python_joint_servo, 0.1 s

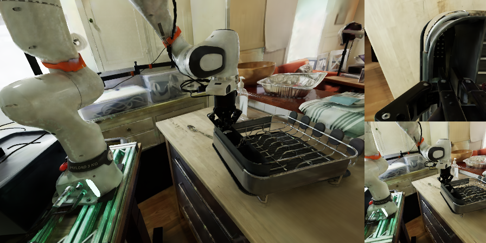R joints -19 5 26 -141 -7 146 98, 478 64 133, 0 -1 -100, 100 8 0, 14. Camera 288 -452 452, 5 90 -43, 99 -11 -11
arm.servo_j([-0.333, 0.094, 0.460, -2.455, -0.115, 2.550, 1.710])
arm.gripper.move(0.014)

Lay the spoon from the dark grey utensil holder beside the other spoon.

arm.servo_j([-0.333, 0.095, 0.460, -2.454, -0.115, 2.550, 1.711])
arm.gripper.move(0.000)
